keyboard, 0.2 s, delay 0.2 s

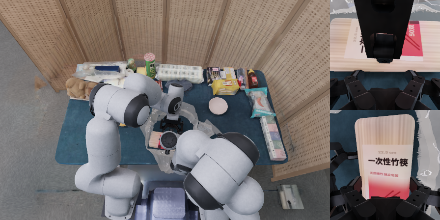R 50 1113 358, 5 96 29, -17 29 -94, 85. L 60 1138 419, -7 85 -52, -99 1 14, 75. Camera 1160, 2 89 46, 100 -2 0

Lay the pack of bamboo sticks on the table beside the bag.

R> d6 r7 w3 x1 L> d5 r7 w3
